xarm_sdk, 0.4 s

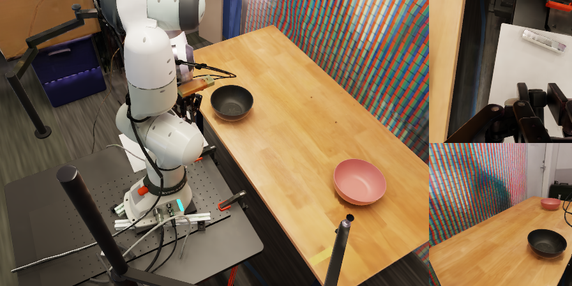R 171 257 53, -1 -36 -93, -97 -21 9, 20. Camera -118 -618 1079, 25 56 -79, 91 -41 0
arm.set_servo_cartesian([171.2, 256.5, 52.9, 174.5, -20.6, -76.0])
arm.set_gripper_position(206)

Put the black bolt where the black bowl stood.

arm.set_servo_cartesian([171.1, 256.7, 55.0, 174.7, -20.6, -76.0])
arm.set_gripper_position(0)
